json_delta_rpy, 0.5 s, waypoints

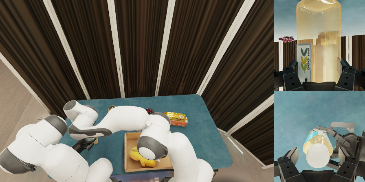R 320 373 212, -1 -1 -100, -90 44 0, 68. L 328 380 99, 80 -54 -25, 56 83 0, 57. Camera -75 12 1107, 66 1 -75, 0 -100 -1

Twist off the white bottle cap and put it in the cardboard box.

{"right": {"position": {"x": 4.2, "y": 6.7, "z": -18.3}, "rotation": {"roll": 0.7, "pitch": -0.4, "yaw": -0.8}}, "left": {"position": {"x": -0.2, "y": -0.8, "z": 0.7}, "rotation": {"roll": -0.1, "pitch": 0.2, "yaw": -0.2}, "grip": 0.19}}
